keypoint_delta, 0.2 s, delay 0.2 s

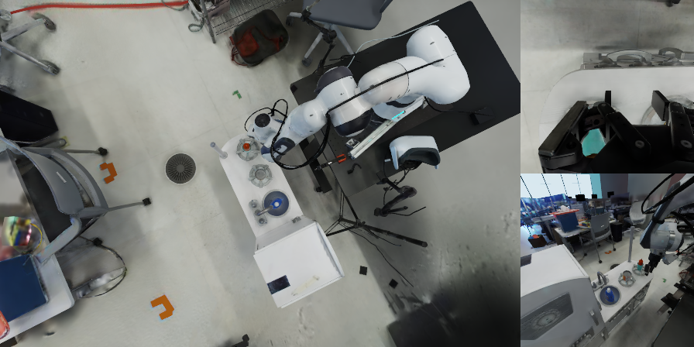R 39 1428 271, 10 98 -15, 44 -18 -88, 55. Camera 1511, 0 100 9, 100 0 0

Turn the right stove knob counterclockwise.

R536507528478497517482509507
